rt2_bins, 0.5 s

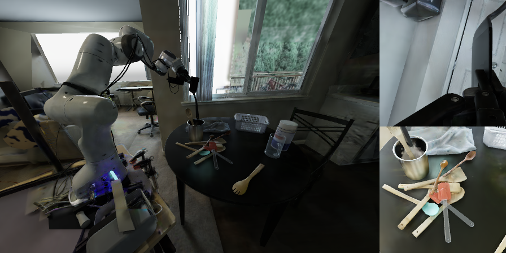R 604 76 472, -17 -89 -43, 97 -6 -25, 3. Camera 11 -574 592, 58 67 -45, 75 -66 -3

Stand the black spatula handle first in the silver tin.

0 123 160 101 120 129 127 255
